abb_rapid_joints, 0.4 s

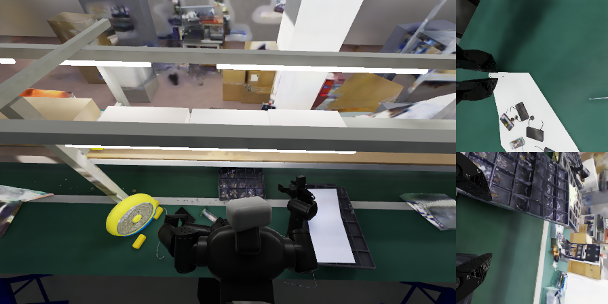R joints -4 -7 -16 -134 37 72 67, 483 -332 226, 78 22 -59, 27 -96 -1, 92. L joints -37 38 -97 -132 148 -48 67, 104 -2 15, -25 -24 -94, 69 -72 0, 8. Camera -111 77 1307, 62 -1 -78, 1 -100 2
T_ROB_R: MoveAbsJ [-3.8,-7.3,-16.0,-134.4,36.8,71.8,67.5], vmax, fine, tool0;
T_ROB_R: g_MoveTo 92.4;
T_ROB_L: MoveAbsJ [-36.7,38.0,-97.3,-132.0,148.0,-48.5,66.8], vmax, fine, tool0;
T_ROB_L: g_MoveTo 8.4;

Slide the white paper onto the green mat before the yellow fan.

T_ROB_L: MoveAbsJ [-40.3,40.5,-98.4,-132.0,149.1,-40.1,69.0], vmax, fine, tool0;
T_ROB_L: g_MoveTo 0.0;
